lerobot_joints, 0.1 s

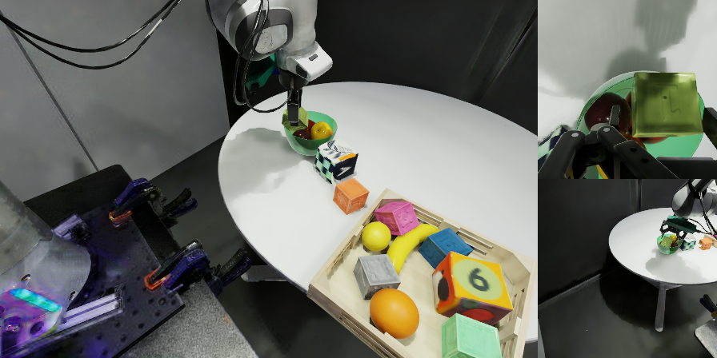R joints 4 30 2 -121 21 165 36, 633 69 113, 24 15 -96, 72 63 28, 75. Camera 149 -385 488, 47 56 -69, 76 -65 -1
{"j1.pos": 4.2, "j2.pos": 30.2, "j3.pos": 2.1, "j4.pos": -120.9, "j5.pos": 21.4, "j6.pos": 165.2, "j7.pos": 36.0, "grip.pos": 85}

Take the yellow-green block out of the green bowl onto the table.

{"j1.pos": 4.5, "j2.pos": 31.5, "j3.pos": 2.2, "j4.pos": -120.0, "j5.pos": 21.4, "j6.pos": 165.8, "j7.pos": 36.1, "grip.pos": 85}
